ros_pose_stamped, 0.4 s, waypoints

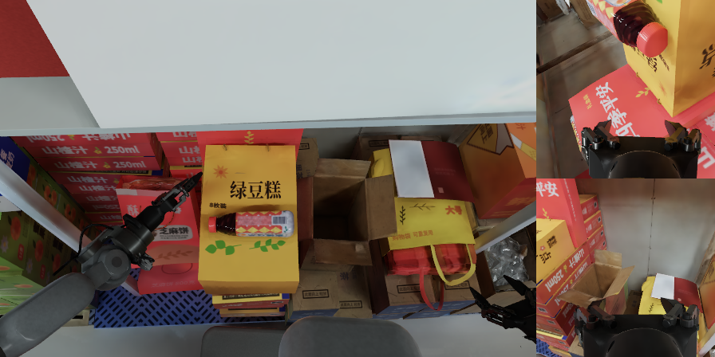R 294 -455 42, 76 31 -57, 36 -93 -3, 89. L 504 237 84, 82 -56 -14, 19 49 -85, 89. Camera 33 57 1077, 43 0 -90, 4 -100 2
right_pose: {position: {x: 0.2940, y: -0.4553, z: 0.0423}, orientation: {x: -0.871, y: -0.157, z: -0.456, w: 0.097}}
right_gripper: {position: 0.0894}
left_pose: {position: {x: 0.5038, y: 0.2368, z: 0.0843}, orientation: {x: -0.161, y: 0.739, z: -0.476, w: 0.448}}
left_gripper: {position: 0.0886}

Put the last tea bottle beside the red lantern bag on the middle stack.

left_pose: {position: {x: 0.4949, y: 0.2082, z: 0.1158}, orientation: {x: 0.017, y: 0.782, z: -0.440, w: 0.441}}
left_gripper: {position: 0.0894}
